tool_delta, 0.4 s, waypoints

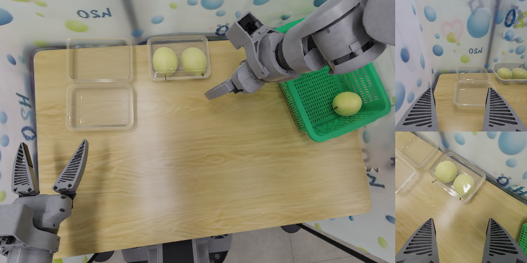R 132 581 204, -22 97 14, 73 7 68, 119. L -265 555 29, -6 39 92, 100 0 7, 119. Base. Camera 712, 10 99 12, 100 -10 0

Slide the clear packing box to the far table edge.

done
